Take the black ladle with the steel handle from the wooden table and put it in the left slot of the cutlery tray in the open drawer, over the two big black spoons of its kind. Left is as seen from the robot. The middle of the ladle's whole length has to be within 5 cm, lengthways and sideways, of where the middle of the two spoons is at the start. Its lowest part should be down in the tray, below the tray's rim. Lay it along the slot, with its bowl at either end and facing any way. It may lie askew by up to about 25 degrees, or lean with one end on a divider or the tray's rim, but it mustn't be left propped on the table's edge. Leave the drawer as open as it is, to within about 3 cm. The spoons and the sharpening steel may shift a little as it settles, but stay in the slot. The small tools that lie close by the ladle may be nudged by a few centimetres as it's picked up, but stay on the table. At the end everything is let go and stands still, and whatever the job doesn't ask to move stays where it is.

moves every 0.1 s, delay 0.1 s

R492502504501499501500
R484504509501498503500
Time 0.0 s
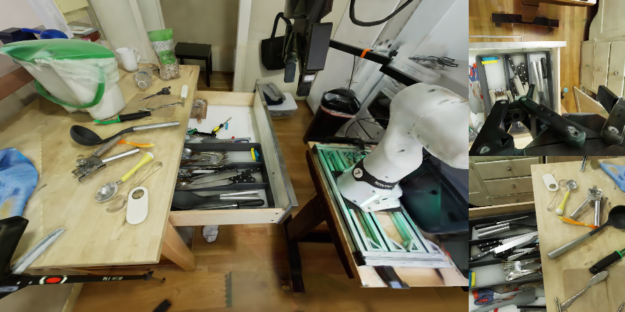C550 R533544330512597481501481402088e644476333

R463508520502495507500
R446511531503493510500
R431514541505491512500
R422515545505490513500
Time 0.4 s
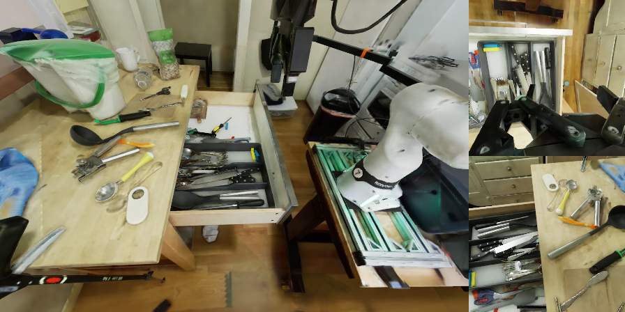C550 R524547334505598483506482402088e639476334

R417516547505490513500
R415515548505489513500
R415516547505490513500
R414516545504490514500
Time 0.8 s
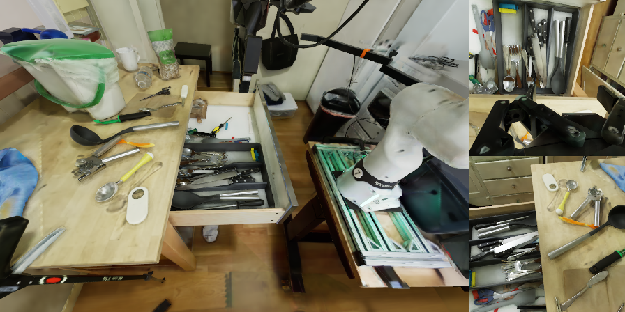C550 R502553347492599487517488402088e625475335

R413518541503490514500
R412520538502491513500
R411524534501492513500
R410527531501492512500
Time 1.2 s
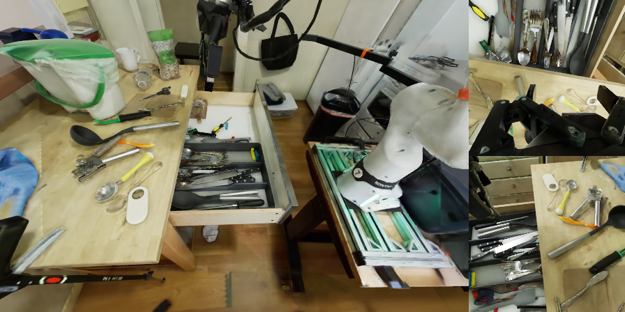C550 R479559359480597490527495404088e608478336

R413532523500493511500
R415536517500494509500
R427535508500496507500
R438533500500497505500
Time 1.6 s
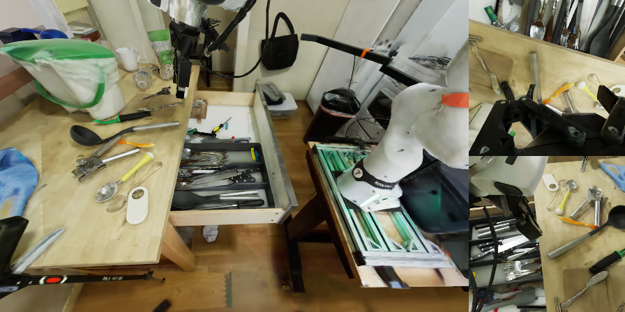C550 R458570365471595489533499406088e590485338

R453523497500498504500
R464513496499498503500
R476503499499499503500
R483496501499499503500
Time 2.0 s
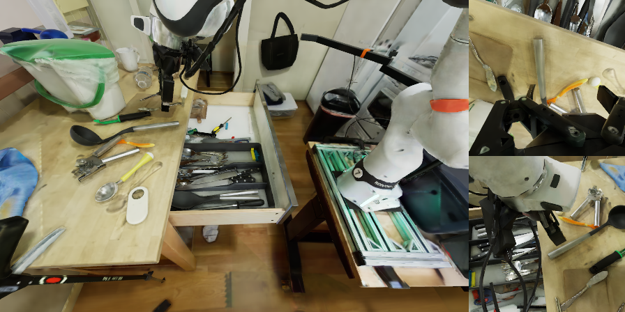C550 R446580364470595489534500406088e579492339

R488493501499499503500
R491493501
R492495501
R493496501
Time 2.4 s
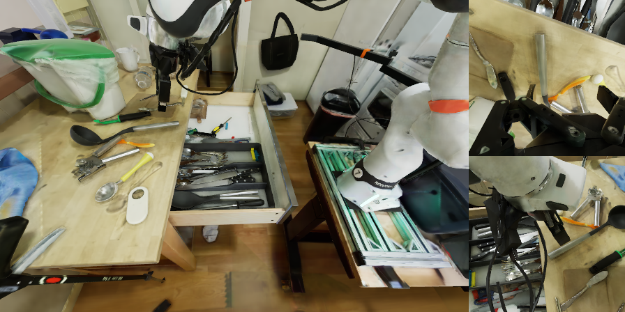C550 R445579365469595489535501406088e577494339

R494497501
R495498501
R497500500
R498500499
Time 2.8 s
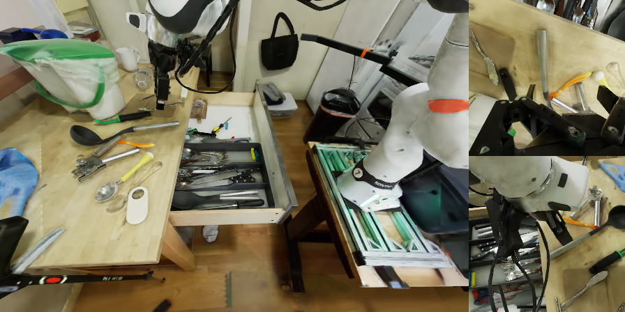C550 R443578365468594488535500406088e577494339

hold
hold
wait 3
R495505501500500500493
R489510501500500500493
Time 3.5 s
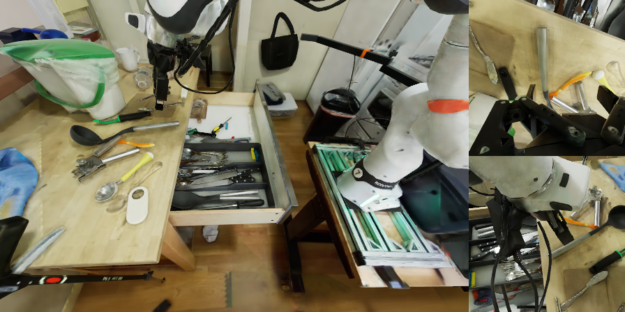C550 R443578365468594488535500407087e576495339

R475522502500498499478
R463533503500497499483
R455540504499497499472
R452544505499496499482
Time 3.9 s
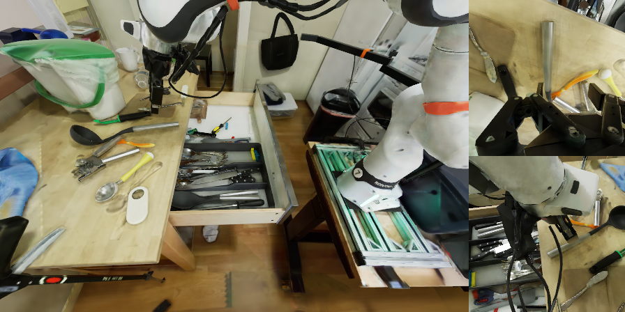C550 R437583365468594488537501407066e571500340

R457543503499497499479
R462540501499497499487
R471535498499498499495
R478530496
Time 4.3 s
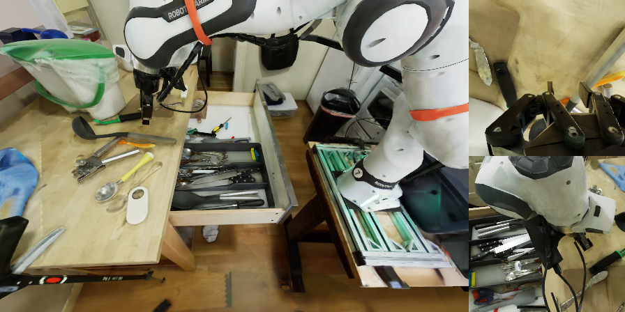C550 R426597366468594487539500408043e560513343

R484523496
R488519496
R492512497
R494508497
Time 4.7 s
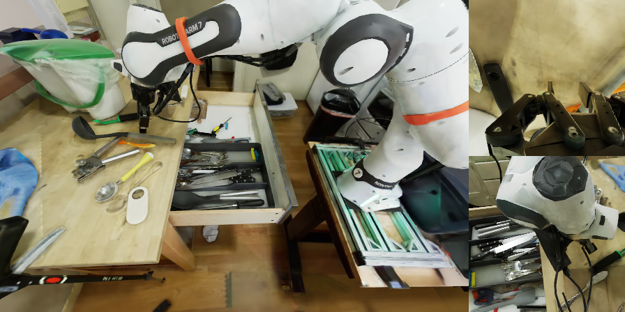C550 R421606365468594486539500408042e556522344

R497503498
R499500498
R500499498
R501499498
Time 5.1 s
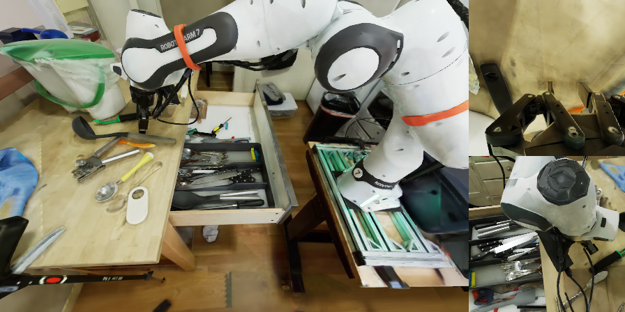C550 R420607365468594486540500408042e555525344

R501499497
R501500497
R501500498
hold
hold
